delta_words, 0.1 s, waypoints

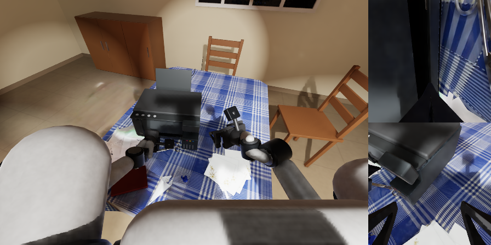R 151 464 415, -39 51 77, 89 -1 46, 89. L -139 611 499, 14 60 79, -10 80 -59, 0. Base. Camera 666, 0 71 70, 100 0 0

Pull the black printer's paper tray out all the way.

R down 2 tipaway 0 open 1 L down 2 tipnear 1 B500500500
